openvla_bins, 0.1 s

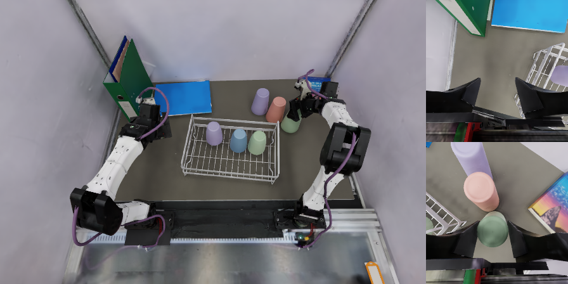R 382 -144 1025, -41 -20 89, 82 -50 27, 68. L -243 -36 908, -18 -20 96, 97 -20 14, 86. Camera 944, -4 -49 -87

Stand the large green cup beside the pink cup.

127 129 129 127 128 129 131 128 128 128 128 128 128 255
